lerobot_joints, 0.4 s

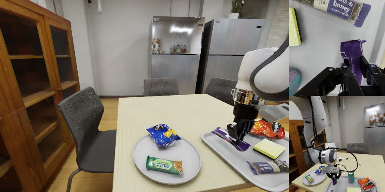R joints -32 28 14 -137 -26 162 -2, 466 -119 67, -1 0 -100, -9 100 0, 23. Camera 196 364 394, 90 -31 -32, -33 -95 0
{"j1.pos": -32.4, "j2.pos": 28.4, "j3.pos": 14.0, "j4.pos": -136.9, "j5.pos": -25.8, "j6.pos": 162.4, "j7.pos": -2.5, "grip.pos": 26}

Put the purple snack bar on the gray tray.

{"j1.pos": -28.0, "j2.pos": 34.1, "j3.pos": 9.2, "j4.pos": -135.4, "j5.pos": -29.1, "j6.pos": 167.9, "j7.pos": 1.9, "grip.pos": 0}
